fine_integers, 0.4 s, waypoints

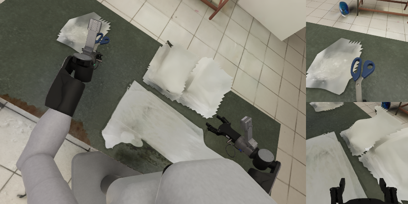R 267 -416 209, 75 34 -57, 42 -91 1, 70. L 632 127 152, 67 -21 -71, -27 -96 3, 11. Camera 134 198 959, 28 -37 -89, -12 -93 35
26670,-41615,20906,-25620,-5775,-13495,7040,63161,12728,15233,27616,-3694,11350,1130

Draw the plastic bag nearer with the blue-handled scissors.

26670,-41615,20906,-25620,-5775,-13495,7040,70323,16592,14515,28895,-1397,11313,0
